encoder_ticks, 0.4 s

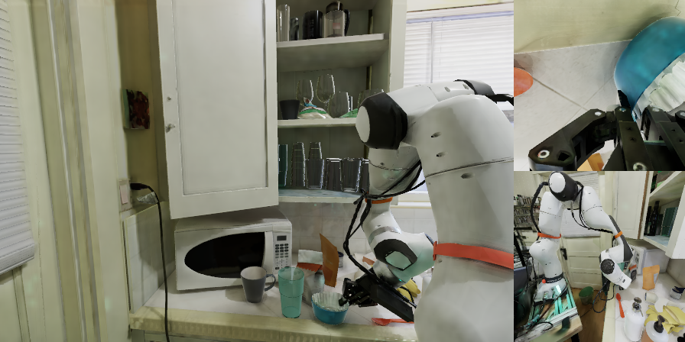R joints -16 18 -21 -141 95 137 -88, 442 -218 40, 60 30 -74, 36 73 58, 12. Camera -83 414 569, 86 -50 -10, -50 -86 -2
1866,2255,1808,438,3125,3602,1052,12

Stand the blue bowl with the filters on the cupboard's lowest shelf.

1875,2271,1803,450,3129,3597,1052,12
